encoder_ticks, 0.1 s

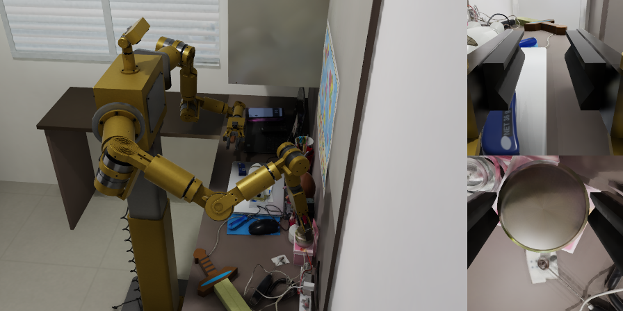R joints -26 62 58 -63 43 101 8, 615 -291 136, 23 9 -97, 33 -94 -1, 62. L joints -79 -75 67 -72 78 -101 -68, 296 256 123, 0 -100 -3, -100 0 -1, 29. Camera 485 -1560 1322, -8 82 -56, 100 10 0
1757,2752,2708,1328,2534,3193,2135,62,1150,1200,2807,1226,2934,901,1278,29

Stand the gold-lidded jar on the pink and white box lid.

1757,2752,2708,1328,2534,3193,2135,49,1150,1200,2807,1226,2934,901,1278,30
